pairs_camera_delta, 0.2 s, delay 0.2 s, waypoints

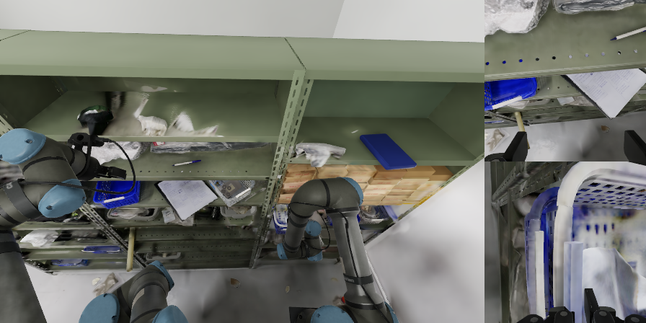R 337 399 1274, -7 22 97, -5 -98 21, 13. L -462 52 699, 0 26 97, 100 5 -1, 88. Camera 1361, 3 -70 -72

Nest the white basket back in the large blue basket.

R: position x=-2 y=+16 z=+22 rotation rx=-2.0 ry=+0.4 rz=+0.0 grip=-13
